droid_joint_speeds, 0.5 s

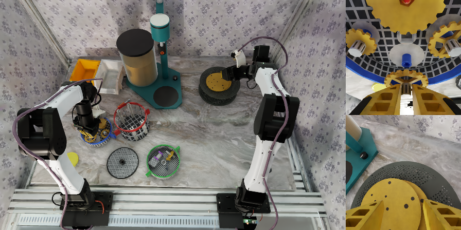R joints -8 128 106 -31 -39 -24, 562 -281 126, 55 56 -63, 55 -80 -23, 43. L joints 0 109 76 -76 -7 19, 263 332 60, -33 12 -93, -32 -95 -1, 10. Camera -84 -49 877, 48 2 -88, 1 -100 -2

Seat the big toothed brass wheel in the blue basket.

[0.00, 0.00, 0.00, 0.00, 0.00, 0.00, 0.53, 0.01, 0.00, 0.00, 0.00, 0.00, 0.01, 1.00]
